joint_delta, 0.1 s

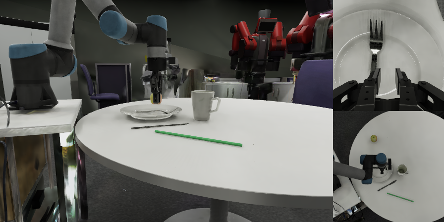R joints -210 -76 127 -140 -91 -2, 455 -115 79, -1 0 -100, -47 -88 1, 23. Camera 237 -889 180, 31 93 -19, 95 -32 0

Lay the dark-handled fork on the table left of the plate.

R528491507499507577499
